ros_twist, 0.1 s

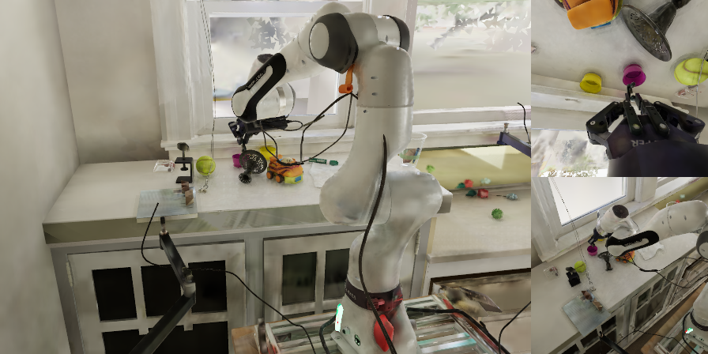R 669 158 93, 55 13 -82, -23 97 0, 20. Camera -773 439 523, 91 -23 -36, -24 -97 0

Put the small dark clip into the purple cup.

twist: {linear: {x: 0.000, y: 0.000, z: 0.000}, angular: {x: 0.00, y: 0.00, z: 0.00}}
gripper: {position: 0.000}
